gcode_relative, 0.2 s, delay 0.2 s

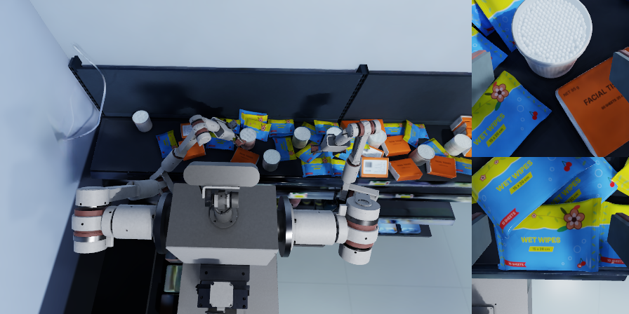R 396 -403 100, 25 0 -97, 1 -100 0, 78. L 467 -34 115, 33 -47 -82, -81 -58 0, 77. Camera -198 -33 1171, 47 1 -88, 3 -100 0

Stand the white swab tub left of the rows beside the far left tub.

T2 G91 G1 X2.6 Y-3.6 Z-4.7 A0.0 B0.0 C0.0 S78.2
